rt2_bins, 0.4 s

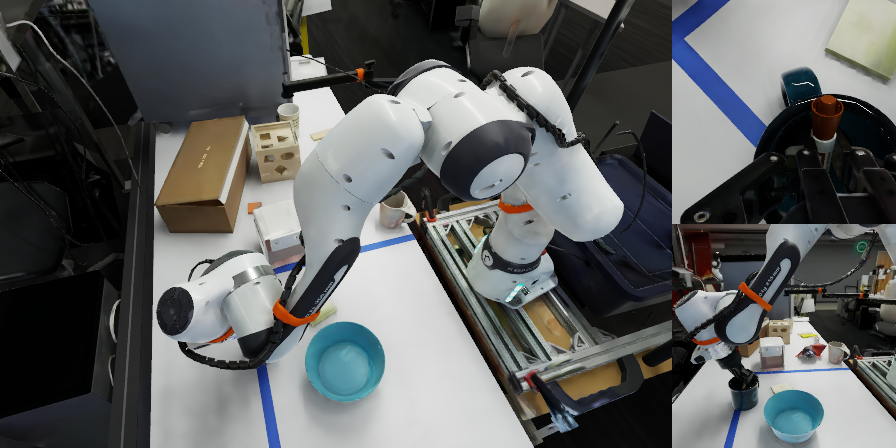R 585 -37 78, -29 -31 -91, -73 69 0, 17. Camera 529 366 871, -18 -62 -76, -96 28 0

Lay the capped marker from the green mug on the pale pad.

0 128 127 130 128 128 128 255
